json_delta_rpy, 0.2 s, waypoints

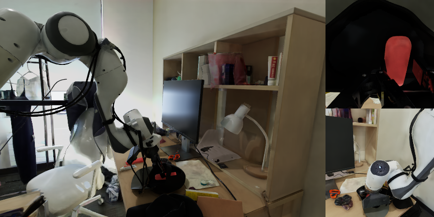R 634 117 50, 40 -22 -89, 49 87 1, 46. Camera 225 -489 483, 55 82 -15, 83 -55 2

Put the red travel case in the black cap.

{"arm": {"position": {"x": -1.4, "y": -0.3, "z": 2.7}, "rotation": {"roll": 0.0, "pitch": 0.6, "yaw": -0.1}}}
